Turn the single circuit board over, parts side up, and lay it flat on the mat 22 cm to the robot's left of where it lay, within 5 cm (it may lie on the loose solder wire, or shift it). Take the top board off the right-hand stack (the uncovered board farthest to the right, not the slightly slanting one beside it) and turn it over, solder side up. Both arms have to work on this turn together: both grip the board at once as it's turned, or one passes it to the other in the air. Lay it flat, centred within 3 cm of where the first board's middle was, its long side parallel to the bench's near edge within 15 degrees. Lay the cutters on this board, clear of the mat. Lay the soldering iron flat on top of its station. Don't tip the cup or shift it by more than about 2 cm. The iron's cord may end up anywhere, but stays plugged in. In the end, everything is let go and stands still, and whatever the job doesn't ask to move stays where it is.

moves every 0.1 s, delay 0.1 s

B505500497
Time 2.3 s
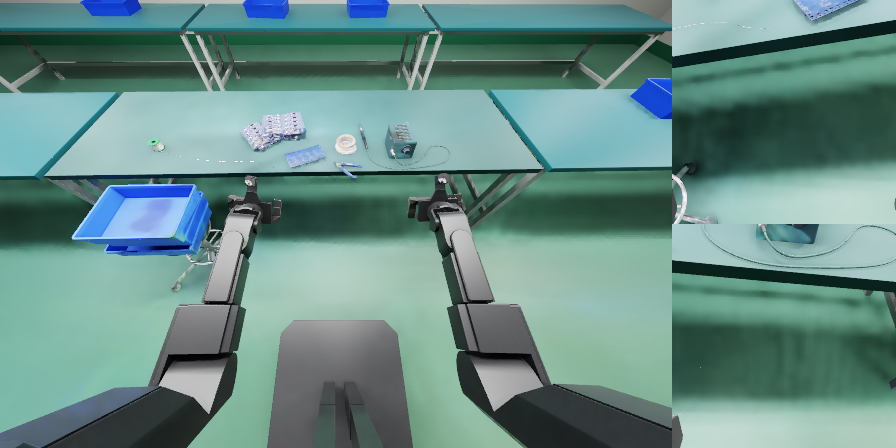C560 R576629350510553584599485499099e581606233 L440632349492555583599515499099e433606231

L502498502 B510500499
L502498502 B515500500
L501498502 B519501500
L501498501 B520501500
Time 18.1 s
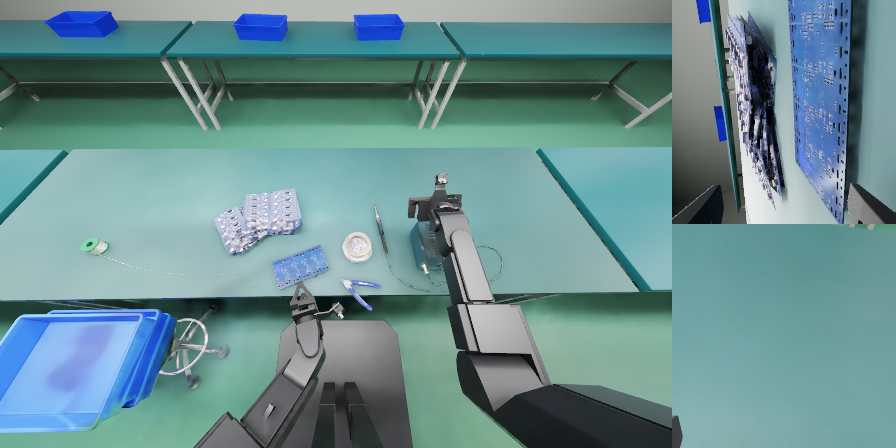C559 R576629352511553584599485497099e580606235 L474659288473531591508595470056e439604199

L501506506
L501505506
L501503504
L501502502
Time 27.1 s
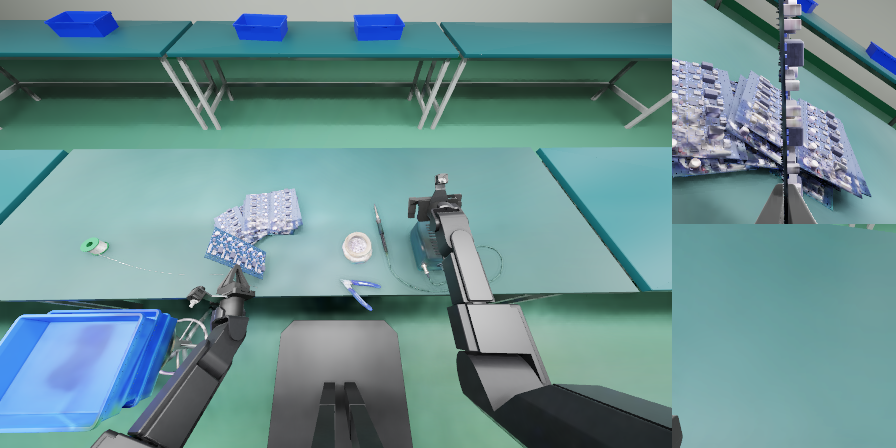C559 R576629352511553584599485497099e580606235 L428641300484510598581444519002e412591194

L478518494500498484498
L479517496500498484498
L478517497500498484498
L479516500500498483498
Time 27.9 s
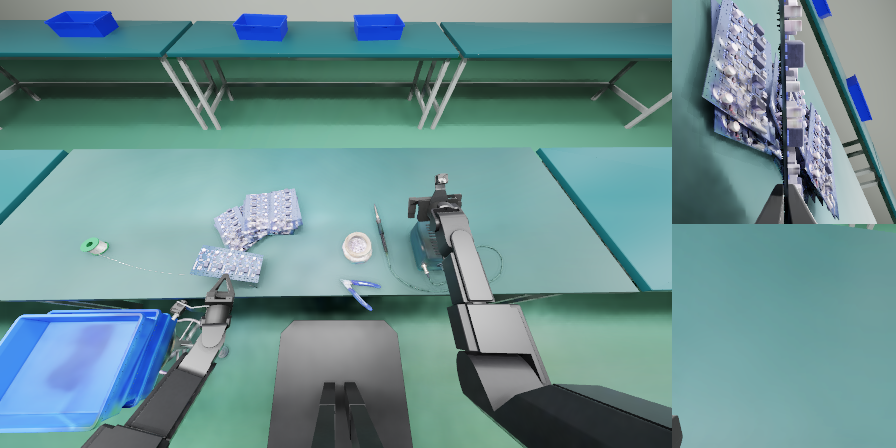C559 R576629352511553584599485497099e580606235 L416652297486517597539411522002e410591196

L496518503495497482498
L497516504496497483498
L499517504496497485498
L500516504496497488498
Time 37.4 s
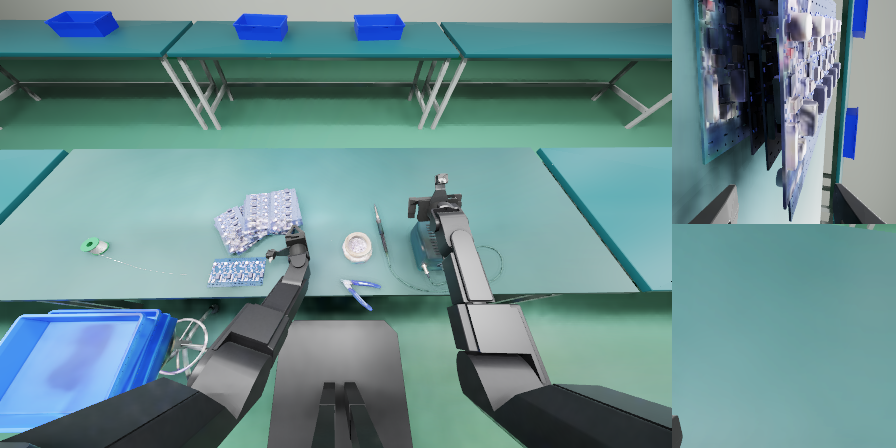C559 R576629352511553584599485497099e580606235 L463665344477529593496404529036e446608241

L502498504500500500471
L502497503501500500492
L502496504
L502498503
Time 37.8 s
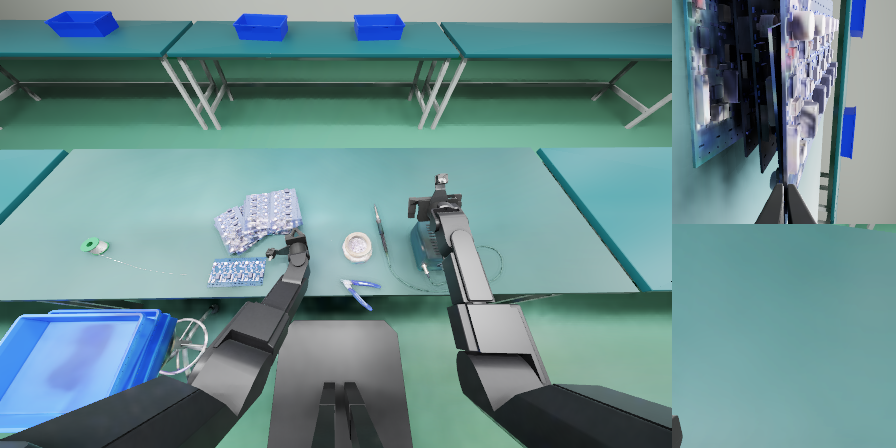C559 R576629352511553584599485497099e580606235 L463664344477528593496404528002e446608241

L502497503
L501498503
L501497503
L500498502
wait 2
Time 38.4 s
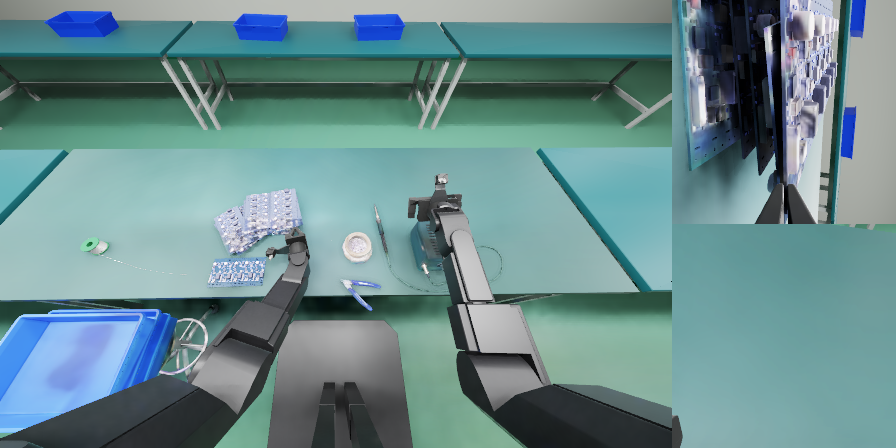C559 R576629352511553584599485497099e580606235 L463664345477528593496404528002e446608242

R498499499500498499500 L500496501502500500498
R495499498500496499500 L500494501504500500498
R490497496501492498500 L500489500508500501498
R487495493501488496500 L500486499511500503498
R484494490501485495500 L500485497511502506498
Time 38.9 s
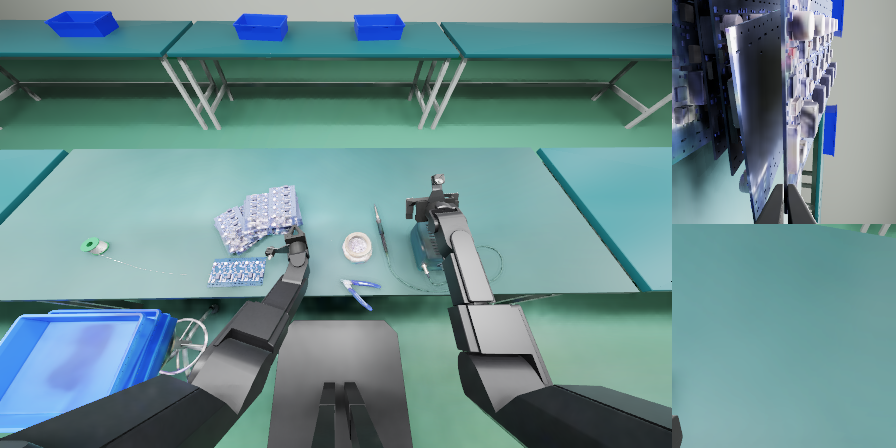C559 R573629352505553585598483504099e581606234 L462660345477519595497402519002e446608242

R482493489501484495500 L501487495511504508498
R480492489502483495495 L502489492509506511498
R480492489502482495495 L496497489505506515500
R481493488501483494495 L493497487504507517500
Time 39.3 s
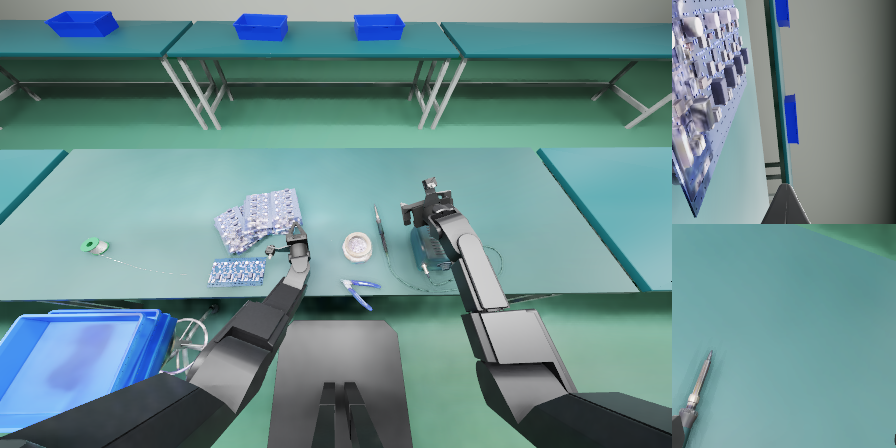C559 R565627349489552585594477526095e588603232 L464652344481500598510401502000e445608243

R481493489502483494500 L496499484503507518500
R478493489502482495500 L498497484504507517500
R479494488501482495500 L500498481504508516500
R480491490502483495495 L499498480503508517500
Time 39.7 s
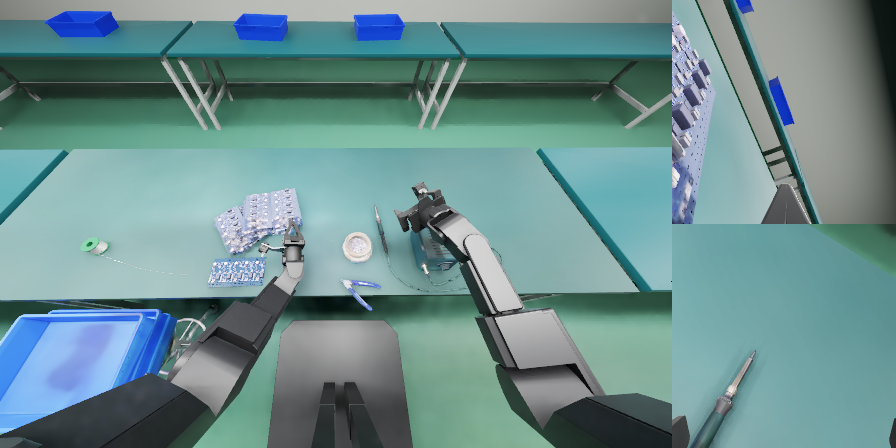C559 R556626345473552581583470547092e596600233 L464648342493488599534407491000e437606243

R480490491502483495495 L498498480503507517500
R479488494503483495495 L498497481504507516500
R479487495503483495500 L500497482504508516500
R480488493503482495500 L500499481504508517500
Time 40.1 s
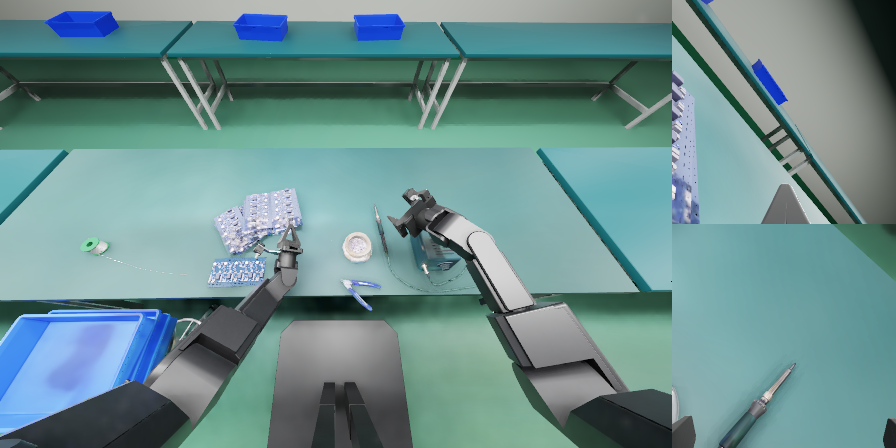C559 R548624340458554573567465565086e602597236 L463646338507481598555419480000e430605241

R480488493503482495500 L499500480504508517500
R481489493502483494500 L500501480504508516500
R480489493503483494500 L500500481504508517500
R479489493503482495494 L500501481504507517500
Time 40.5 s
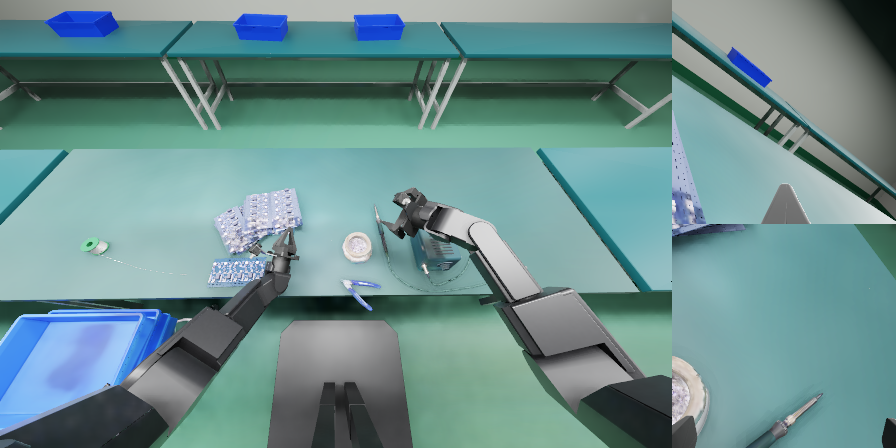C559 R540622337446556563550461577085e606593241 L463644334521477595569434469000e423603240

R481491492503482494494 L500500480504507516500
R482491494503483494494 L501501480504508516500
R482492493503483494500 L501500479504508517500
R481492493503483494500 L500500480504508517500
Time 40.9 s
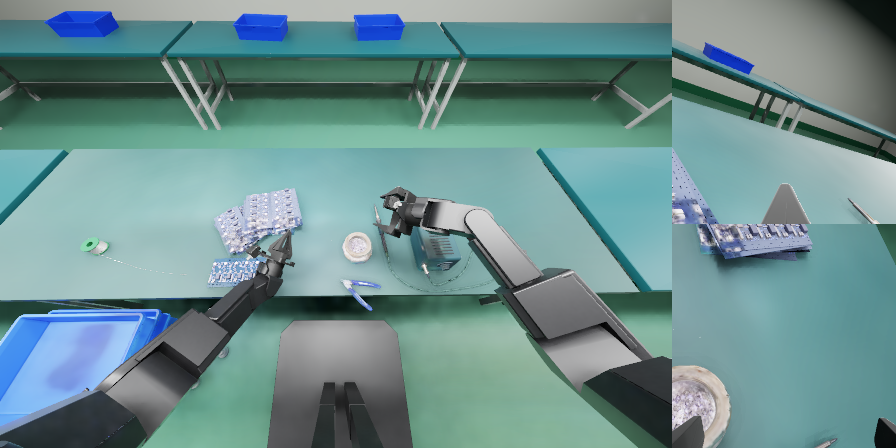C559 R530619333434558548524457587077e608589250 L463643329538477590580459456000e416600238

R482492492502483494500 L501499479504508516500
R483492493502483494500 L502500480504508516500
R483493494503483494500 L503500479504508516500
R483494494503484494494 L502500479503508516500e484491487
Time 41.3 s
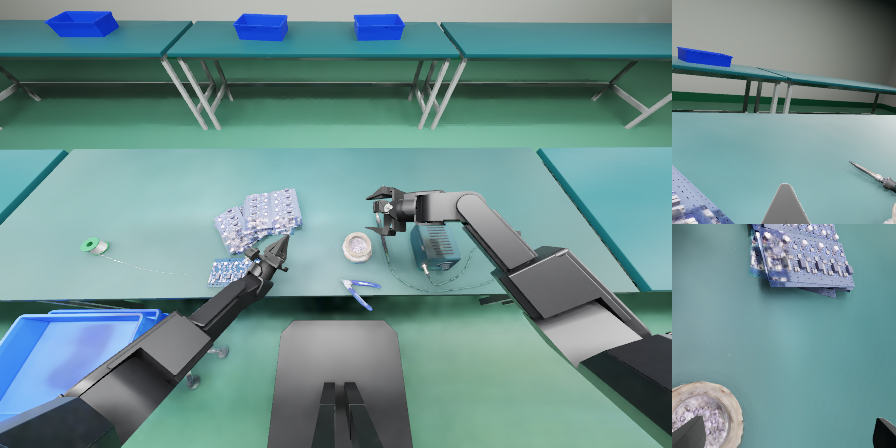C559 R523616329428561534503454589077e608586259 L463641325550480584582481446000e409596237

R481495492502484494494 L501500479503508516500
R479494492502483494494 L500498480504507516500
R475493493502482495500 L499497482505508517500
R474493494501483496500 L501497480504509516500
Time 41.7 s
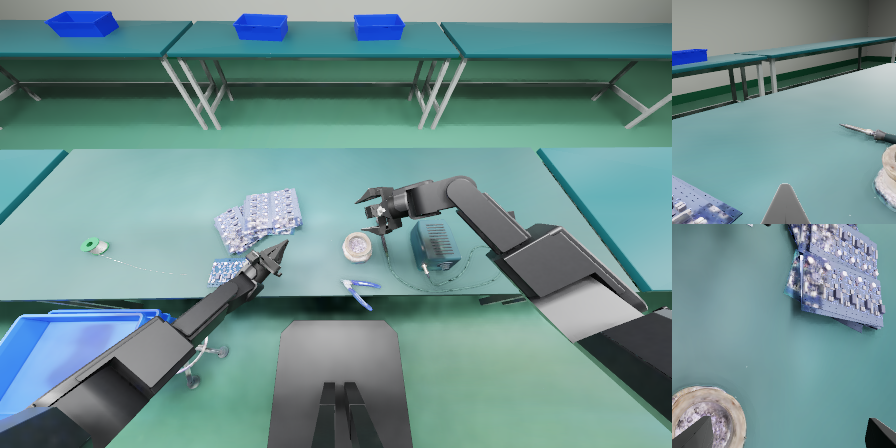C559 R515614325428567516475452584069e606581270 L463641320564490576577509437000e403592235

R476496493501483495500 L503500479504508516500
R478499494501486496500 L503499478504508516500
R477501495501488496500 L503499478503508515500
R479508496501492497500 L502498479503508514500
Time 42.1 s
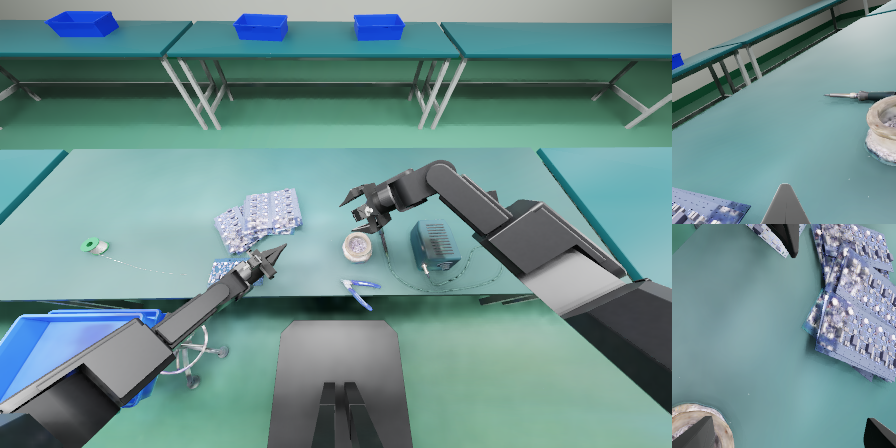C559 R507612322429571502455453576068e601577280 L463640316573501569565532431000e396587234

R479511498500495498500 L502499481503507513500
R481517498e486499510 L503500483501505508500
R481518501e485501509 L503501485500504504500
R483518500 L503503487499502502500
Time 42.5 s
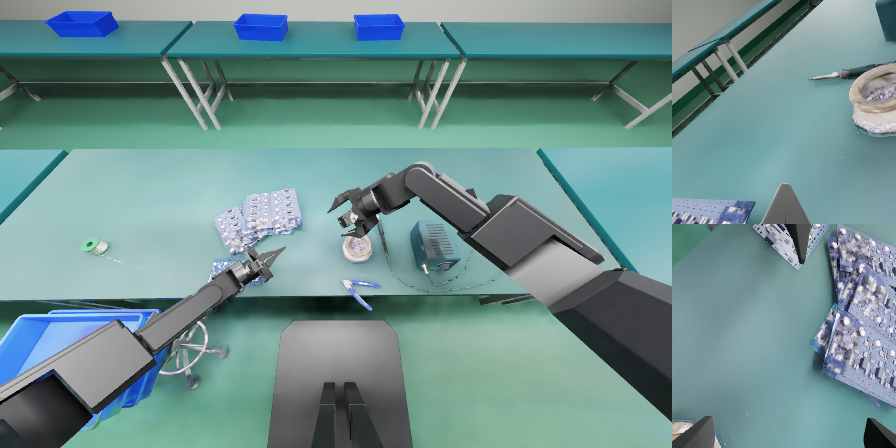C559 R500616320431572498449454573068e596576284 L463638313576509564554545429000e392583234

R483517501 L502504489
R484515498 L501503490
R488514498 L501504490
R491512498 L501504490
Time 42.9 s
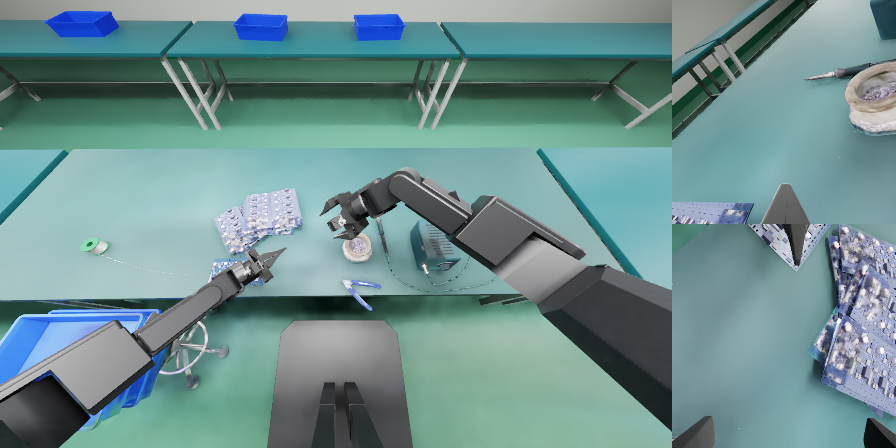C559 R495621321431573498449454572068e591577286 L464638312577511563552547428000e392583234

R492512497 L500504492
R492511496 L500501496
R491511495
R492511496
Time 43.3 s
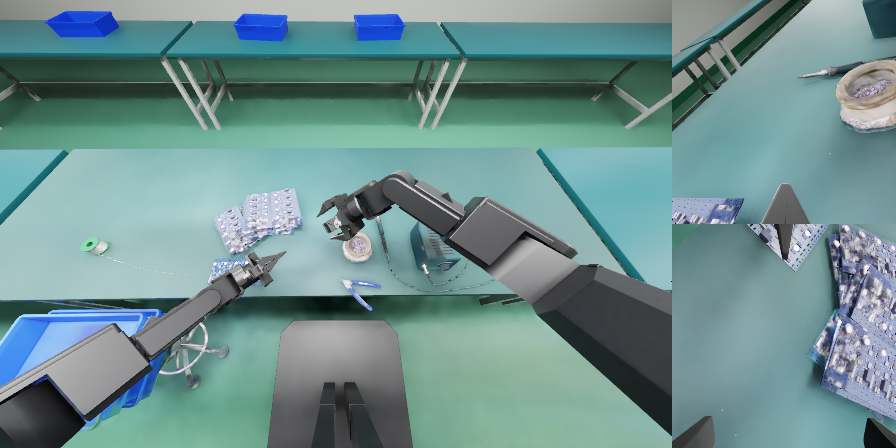C559 R492623322431573498449454572068e589578287 L464639310577511562552546428000e391583233

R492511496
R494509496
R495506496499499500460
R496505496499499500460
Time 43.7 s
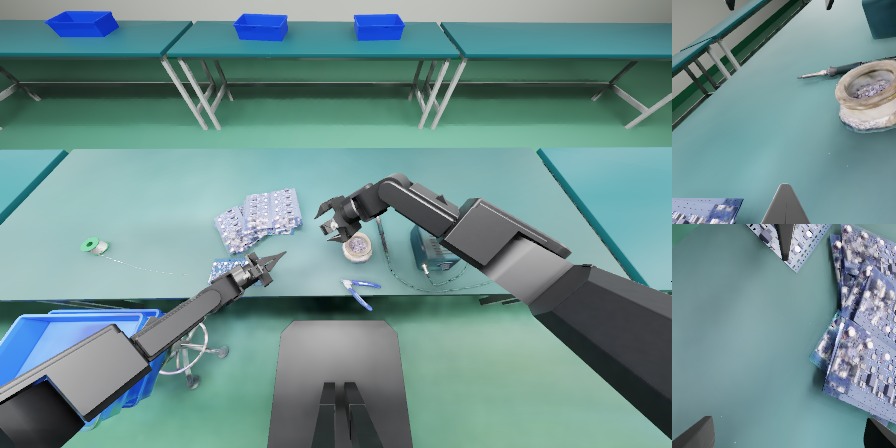C559 R491625321431573498449454572061e587579287 L464639310577511562552546427000e391583233

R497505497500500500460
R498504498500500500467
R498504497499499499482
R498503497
